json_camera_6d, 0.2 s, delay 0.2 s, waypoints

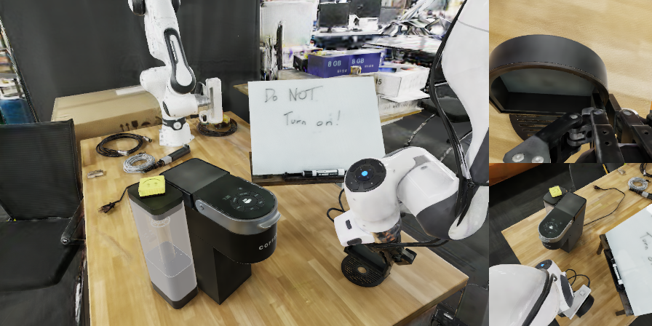R 356 238 748, 42 63 65, 66 27 -70, 9. Camera 669, -4 -87 -48
{"arm": {"position": [0.356, 0.238, 0.748], "rotation": [0.621, -0.723, 0.303, 0.659, 0.273, -0.701], "gripper": 0.009}}

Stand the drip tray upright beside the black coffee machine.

{"arm": {"position": [0.311, 0.257, 0.719], "rotation": [0.712, -0.453, 0.536, 0.686, 0.288, -0.668], "gripper": 0.000}}
